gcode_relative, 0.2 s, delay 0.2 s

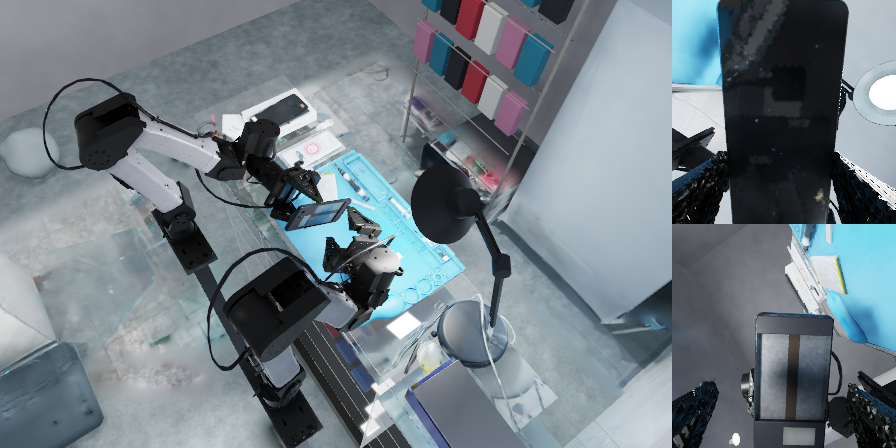R 283 -40 140, 25 96 -12, -54 4 -84, 94. L 241 19 157, 22 -96 -18, 55 -3 83, 74. Camera -39 -493 1038, 30 44 -85, 83 -56 0

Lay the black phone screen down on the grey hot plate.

T1 G91 G1 X0.1 Y0.2 Z-0.7 A-0.1 B0.0 C-0.2 S94.0
T2 G91 G1 X0.0 Y0.0 Z0.0 A-0.2 B-0.1 C0.1 S57.6
